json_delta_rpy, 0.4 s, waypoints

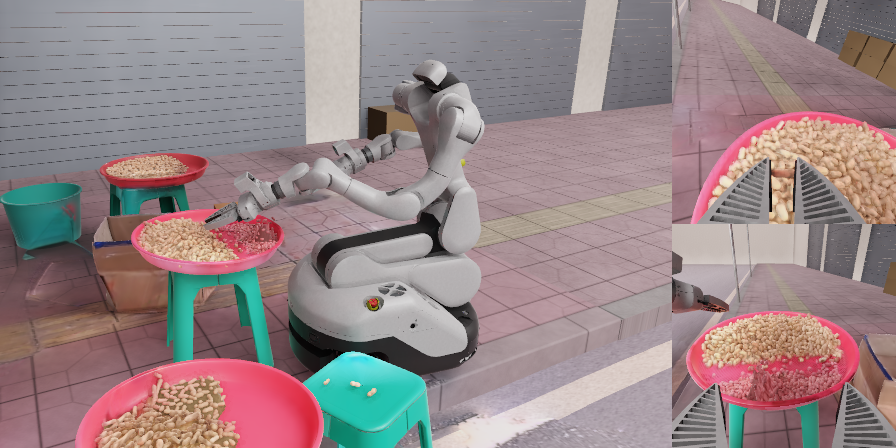R 359 -247 622, 93 3 -35, 4 -100 1, 119. L 744 -38 592, 83 -33 -45, -25 -94 23, 24. Camera 956 1752 1231, -32 -88 -34, -94 34 0

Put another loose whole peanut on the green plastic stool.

{"left": {"position": {"x": -14.5, "y": 239.6, "z": -73.4}, "rotation": {"roll": -3.5, "pitch": 1.8, "yaw": 21.6}, "grip": 0.18}}
